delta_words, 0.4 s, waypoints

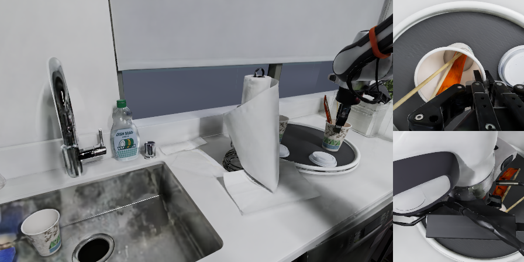R 551 314 754, 5 99 11, -54 12 -84, 6. Camera 437, 1 41 91, 100 -3 0

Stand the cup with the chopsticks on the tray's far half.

R up 10 near 2 tipaway 0 close 5
